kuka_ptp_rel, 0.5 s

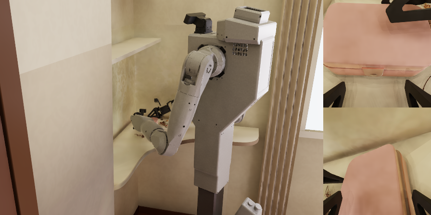R joints 4 -15 4 93 -29 -36 25, 586 -154 66, 67 61 -42, 40 -78 -48, 89. L joints 10 17 -33 -88 -2 27 38, 555 -43 35, 36 -72 -59, -89 -46 1, 75. Camera -704 1462 891, 56 -76 -34, -81 -59 0

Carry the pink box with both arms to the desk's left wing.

R: PTP_REL {A1 0.29, A2 0.36, A3 1.21, A4 -0.94, A5 -0.17, A6 0.89, A7 0.39}
L: PTP_REL {A1 0.83, A2 -1.70, A3 -0.70, A4 2.73, A5 -0.30, A6 -2.06, A7 -0.27}
L: GRIP(76.3)
